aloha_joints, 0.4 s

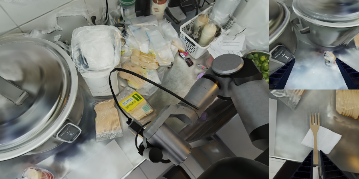R joints -64 -48 77 -135 -52 88 -3, 227 -96 19, 18 5 -98, 25 -97 0, 19. L joints 45 67 57 -122 109 50 119, 348 418 261, 76 -31 -57, -38 -92 -1, 103. Camera 200 0 775, 31 -24 -92, -61 -80 0
[0.784, 1.168, 1.000, -2.121, 1.899, 0.867, 2.071, 1.00, -1.118, -0.842, 1.336, -2.355, -0.910, 1.539, -0.050, 0.18]

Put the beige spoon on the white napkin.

[0.784, 1.168, 1.000, -2.121, 1.899, 0.867, 2.071, 1.00, -1.194, -1.043, 1.180, -2.398, -1.116, 1.500, -0.208, 0.22]
